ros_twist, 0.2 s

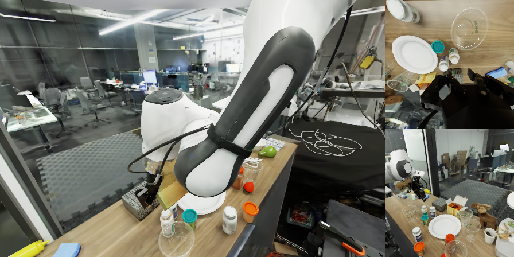R 594 207 154, 26 -1 -97, 3 100 0, 46. Camera 267 383 541, 64 -66 -40, -73 -68 -5

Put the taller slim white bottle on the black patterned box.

twist: {linear: {x: -0.028, y: -0.017, z: -0.049}, angular: {x: 0.03, y: 0.01, z: -0.05}}
gripper: {position: 0.049}
